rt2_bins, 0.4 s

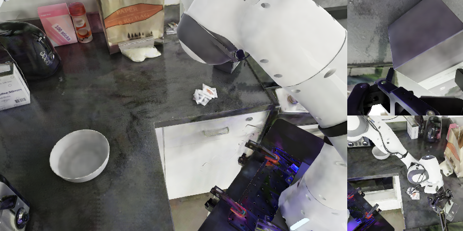R 463 -455 80, -10 -52 -85, 84 -50 20, 88. Camera 115 420 715, 40 -52 -75, -80 -61 0

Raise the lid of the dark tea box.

0 128 126 120 128 127 128 0
